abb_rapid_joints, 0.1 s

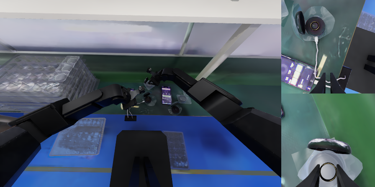R joints -42 19 52 -59 -34 38 41, 628 -53 44, 23 53 -82, 93 -38 1, 23. L joints 27 -36 -59 118 43 -7 -71, 406 57 132, 16 -43 -89, -94 -34 -1, 6. Torso joints 40. Base. Camera 218 26 569, 49 0 -87, 1 -100 1
T_ROB_R: MoveAbsJ [-42.2,18.8,52.1,-58.5,-34.5,38.4,41.4], vmax, fine, tool0;
T_ROB_R: g_MoveTo 23.2;
T_ROB_L: MoveAbsJ [27.0,-36.2,-58.6,118.1,42.6,-6.6,-71.1], vmax, fine, tool0;
T_ROB_L: g_MoveTo 6.3;
Set_torso [40.0];
Set_base [0.0,0.0,0.0];

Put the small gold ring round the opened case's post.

T_ROB_R: MoveAbsJ [-42.1,18.8,52.1,-58.5,-34.5,38.4,41.4], vmax, fine, tool0;
T_ROB_R: g_MoveTo 18.8;
T_ROB_L: g_MoveTo 6.7;
